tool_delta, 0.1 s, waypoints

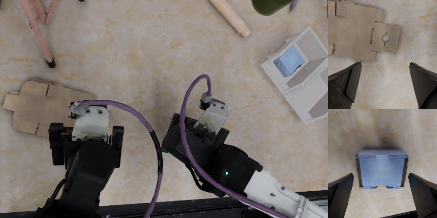R 216 651 -51, 12 93 34, 96 -2 -29, 90. L -27 585 -33, 3 78 63, 100 0 -4, 80. Camera 703, 24 97 6, 97 -24 0

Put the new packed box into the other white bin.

R497502508500500501501 L500500500500501500499
